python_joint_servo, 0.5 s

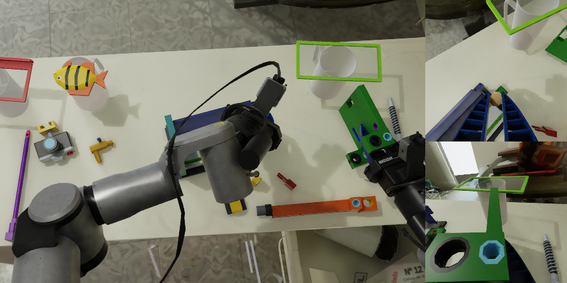R joints -3 -47 21 -81 17 -17 -25, 472 -289 93, 87 40 -30, 37 -92 -14, 14. L joints -58 23 -59 -86 26 63 45, 490 -65 118, 55 -31 -77, -49 -87 0, 17. Camera 138 31 1125, 28 1 -96, 2 -100 0
right.servo_j([-0.055, -0.828, 0.362, -1.421, 0.296, -0.288, -0.442])
right.gripper.move(0.014)
left.servo_j([-1.015, 0.398, -1.037, -1.502, 0.451, 1.092, 0.791])
left.gripper.move(0.017)

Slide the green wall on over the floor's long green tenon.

right.servo_j([-0.084, -1.080, 0.560, -1.793, -0.066, 0.140, 0.009])
right.gripper.move(0.000)
left.servo_j([-0.705, 0.953, -0.923, -2.030, 0.453, 0.759, 0.798])
left.gripper.move(0.002)
